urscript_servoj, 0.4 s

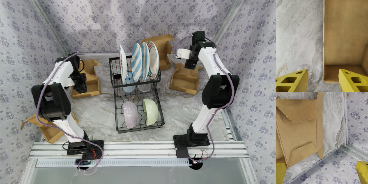R joints -5 106 96 -48 8 -78, 466 -364 190, 51 -18 -84, 80 -27 54, 85. L joints 3 104 84 -68 1 -94, 339 324 111, 2 -1 -100, 99 15 2, 35. Camera -141 9 852, 50 -3 -86, -6 -100 -1
servoj([-0.0835, 1.8460, 1.6789, -0.8454, 0.1351, -1.3612]) # right
rq_move(23) # right
servoj([0.0439, 1.8092, 1.4644, -1.1929, 0.0209, -1.6488]) # left
rq_move(160) # left

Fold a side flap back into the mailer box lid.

rq_move(22) # right
servoj([0.0386, 1.7889, 1.4940, -1.2260, 0.0104, -1.6564]) # left
rq_move(159) # left
